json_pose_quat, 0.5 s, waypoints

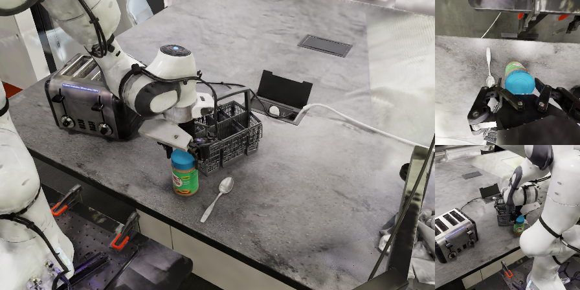R 387 -149 108, 0 0 -100, -1 100 0, 87. Camera -271 -612 870, 66 36 -66, 48 -88 0
{"arm": {"position": [0.387, -0.149, 0.108], "rotation": [0.000, 0.005, -1.000, 0.002], "gripper": 0.087}}

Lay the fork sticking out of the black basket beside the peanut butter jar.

{"arm": {"position": [0.387, -0.146, 0.130], "rotation": [-0.002, 0.006, -1.000, 0.002]}}
